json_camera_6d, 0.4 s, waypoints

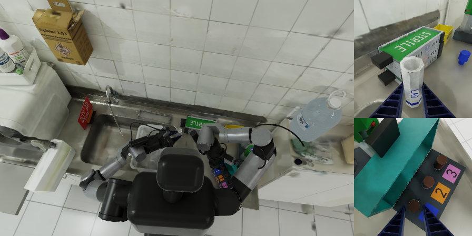R 252 275 1182, 47 66 58, -55 73 -39, 29. L 14 95 1263, 85 -28 45, 48 78 -41, 28. Camera 1239, 1 -47 -88
{"right": {"position": [0.252, 0.275, 1.182], "rotation": [0.691, 0.137, -0.710, -0.551, 0.735, -0.395], "gripper": 0.029}, "left": {"position": [0.014, 0.095, 1.263], "rotation": [0.236, -0.562, -0.793, 0.480, 0.777, -0.408], "gripper": 0.028}}

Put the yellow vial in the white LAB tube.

{"right": {"position": [0.256, 0.280, 1.185], "rotation": [0.693, 0.137, -0.707, -0.550, 0.735, -0.397], "gripper": 0.004}, "left": {"position": [0.014, 0.095, 1.263], "rotation": [0.234, -0.562, -0.793, 0.480, 0.777, -0.408], "gripper": 0.014}}
